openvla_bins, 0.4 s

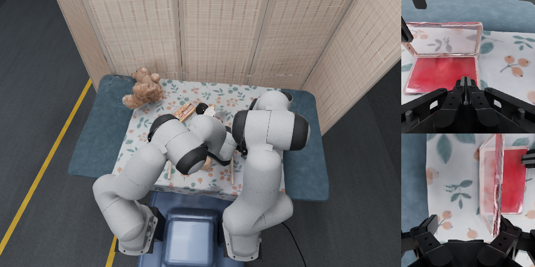R 392 -6 1291, 7 48 87, -100 0 8, 85. L 283 89 1287, 77 32 56, -2 88 -48, 1. Camera 1196, 1 -48 -88

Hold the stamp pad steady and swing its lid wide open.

152 132 133 128 128 128 255 128 128 128 128 128 128 0
